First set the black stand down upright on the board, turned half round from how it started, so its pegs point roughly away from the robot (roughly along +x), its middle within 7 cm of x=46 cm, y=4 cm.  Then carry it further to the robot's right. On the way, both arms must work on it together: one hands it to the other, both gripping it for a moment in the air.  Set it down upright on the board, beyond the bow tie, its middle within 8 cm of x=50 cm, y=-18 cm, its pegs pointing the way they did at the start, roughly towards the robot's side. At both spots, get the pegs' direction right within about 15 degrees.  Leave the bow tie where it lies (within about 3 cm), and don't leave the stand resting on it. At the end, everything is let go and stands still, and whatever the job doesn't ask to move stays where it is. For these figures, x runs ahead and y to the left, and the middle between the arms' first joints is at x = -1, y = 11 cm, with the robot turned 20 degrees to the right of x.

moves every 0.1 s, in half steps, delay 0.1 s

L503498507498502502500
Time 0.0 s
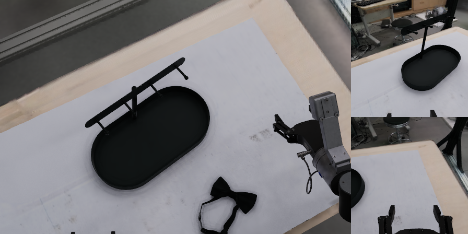C570 R564766350477557579596501527070e598726219 L461764286500556583600501499071e461696156

L504494513495504503500
L510480532491510504500
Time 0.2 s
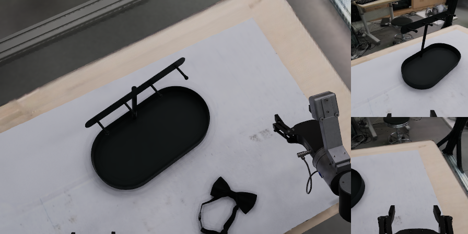C570 R564766350477557579596501527070e598726219 L461764286501558582600502498071e460697157

L513474547486514508500
L518456566484520509500
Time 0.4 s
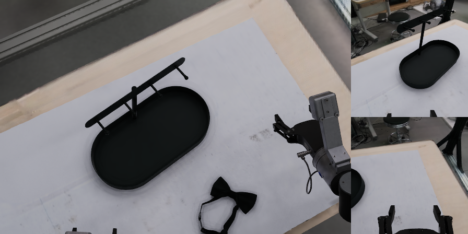C570 R564766350477557579596501527070e598726219 L462763290503563577600504493071e457701161

L522448575479524512500
L521438585481526513500
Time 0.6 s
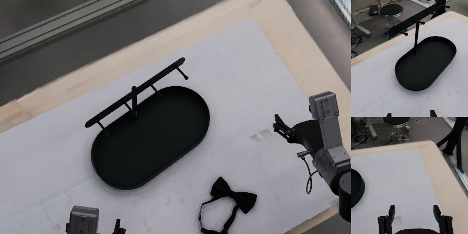C570 R564766350477557579596501527070e598726219 L464760296506572570598507484071e451708170

L522436588481526513500
L516436587481526515500
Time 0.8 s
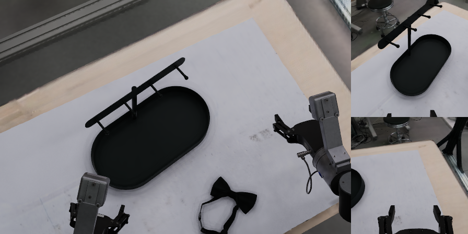C570 R564766350477557579596501527070e598726219 L467755303509578562596509474071e444715184

L513454561492516509500
L502464555481520517500e327412683
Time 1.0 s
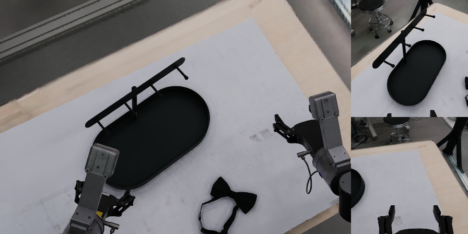C570 R564766350477557579596501527070e598726219 L470750309513579560595508469071e433715197

L503454572474526521500e339372728
L500444587467530526500e364334757
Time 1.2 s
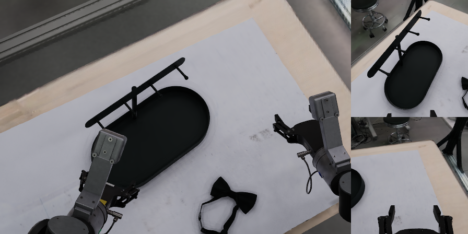C570 R564766350477557579596501527070e598726219 L474748313517582555592507462071e423709211

L487440601462532531500e399294768
L471434613461530535500e439256757
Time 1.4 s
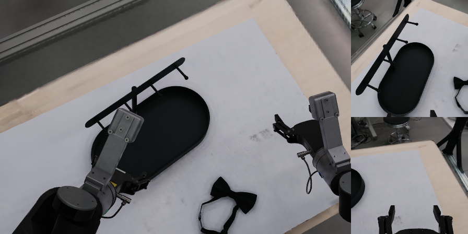C570 R564766350477557579596501527070e598726219 L479746318520587546587505451071e415701228

L462430625460530537500e485218743
L458428637460528539500e532198728
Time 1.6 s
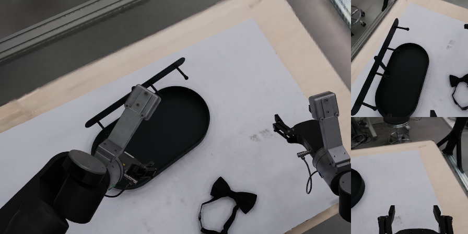C570 R564766350477557579596501527070e598726219 L483744323520591536582504442071e413689244

L454430648460528541500e583204709
L445428661464526542500e628230687
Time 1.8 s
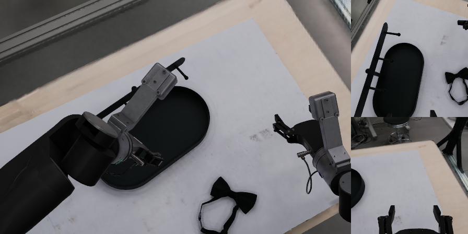C570 R564766350477557579596501527070e598726219 L487744328520595522574500433071e416674259

L437432661472522542500e655274649
L444442648477518538500e676324616
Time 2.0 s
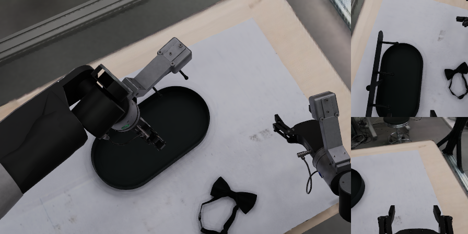C570 R564766350477557579596501527070e598726219 L486742338515598512569498427071e425659271

L457454620482516531500e669376587
L469466600487514526500e655426564
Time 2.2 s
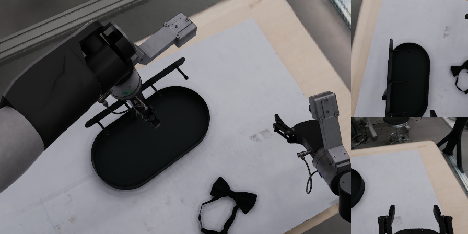C570 R564766350477557579596501527070e598726219 L484740347508600503565497424071e438648280

L479476569494510519500e607466536
L491492535500504510500
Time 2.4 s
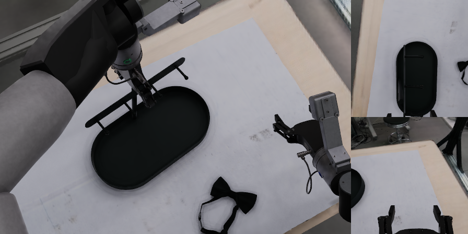C570 R564766350477557579596501527070e598726219 L482737355501600500561500421071e449644284

L496504509
L498502502
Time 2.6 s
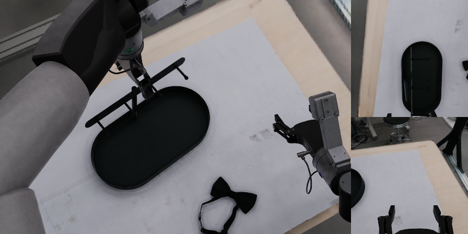C570 R564766350477557579596501527070e598726219 L481737356500600500561500421071e452643285

hold
hold
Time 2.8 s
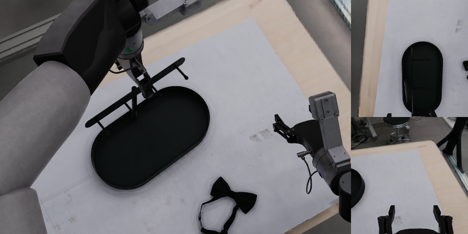C570 R564766350477557579596501527070e598726219 L481737356500600500561500421071e452644285

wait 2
L500512500
L500524500
L500544498500502500463
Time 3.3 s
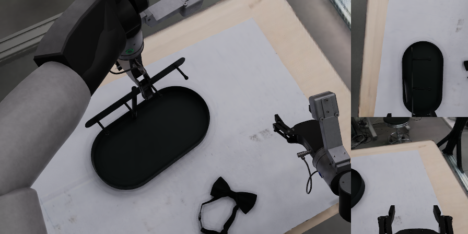C570 R564766350477557579596501527070e598726219 L481740356500600500561500421071e452645286

L502554498498502500463
L503554496498502500476
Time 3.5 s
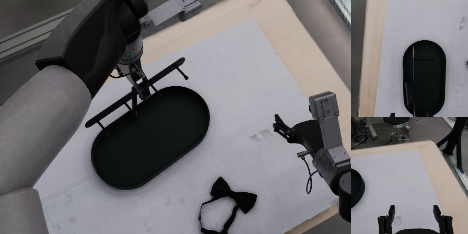C570 R564766350477557579596501527070e598726219 L481745356500600500561500421040e453648286

L502548498500502500494
L502534500
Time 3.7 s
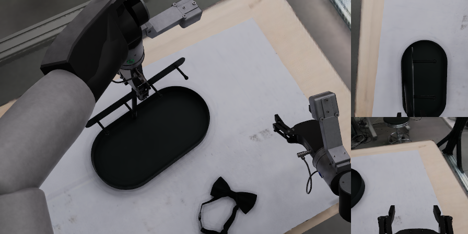C570 R564766350477557579596501527070e598726219 L480750356500600500560500420035e454651287

L502522500
L502510500500500500466
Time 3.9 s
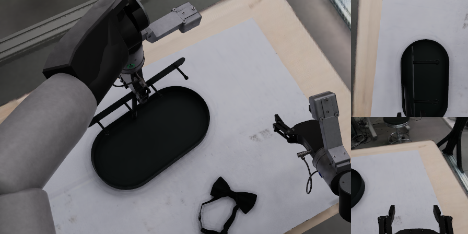C570 R564766350477557579596501527070e598726219 L481752356500600500560500420035e454652287

L502504500500500500466
L502500500500500500479
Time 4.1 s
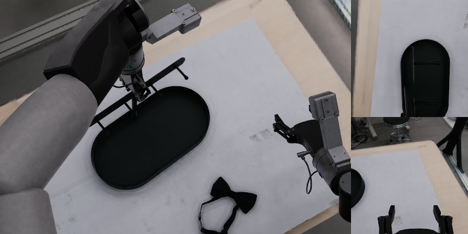C570 R564766350477557579596501527070e598726219 L480752356500600500560500420016e454653287

L502500500500500500485
L504500501500500500485
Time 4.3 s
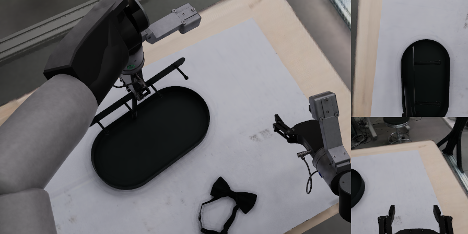C570 R564766350477557579596501527070e598726219 L481752356500600500560500420016e454653287

L504500501500500500485
hold
hold
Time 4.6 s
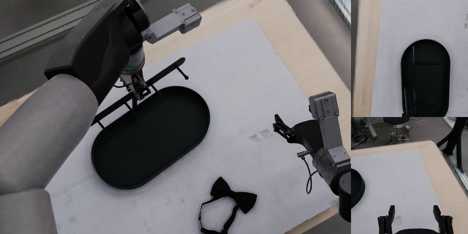C570 R564766350477557579596501527070e598726219 L481752356500600500560500420016e454653287

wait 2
L500494500
L498488500
L501474494500508500490
L502460490500514500490
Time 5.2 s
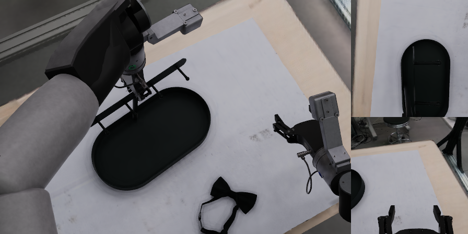C570 R564766350477557579596501527070e598726219 L481751355499600499558500418016e454651287

L503456484500524500490
L506458479502532500490
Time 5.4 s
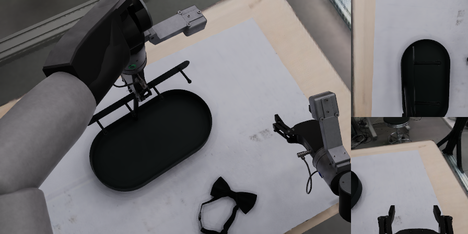C570 R564766350477557579596501527070e598726219 L482747353500600499551499414016e452647286

L508470469502544500490e466468484
L511478463500552500490e465476483
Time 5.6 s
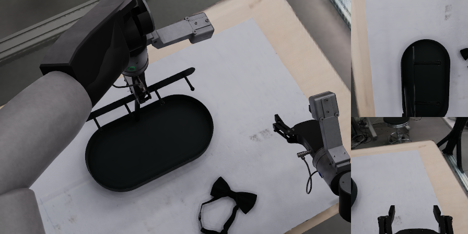C570 R564766350477557579596501527070e598726219 L482744350498600500536501407016e450644284

L518488459499560496490
L520490459499570496490
